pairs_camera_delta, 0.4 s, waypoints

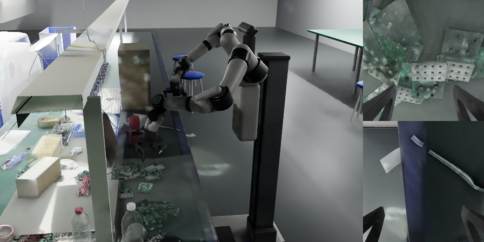R -38 -101 2277, 1 95 32, -99 5 -10, 89. L -145 162 1732, -9 94 33, 72 -17 68, 67. Camera 828, 0 -94 -34

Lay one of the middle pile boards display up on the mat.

R: position x=+0 y=+0 z=+0 | L: position x=-1 y=+41 z=+15 rotation rx=-0.5 ry=-0.4 rz=-0.2 grip=+1
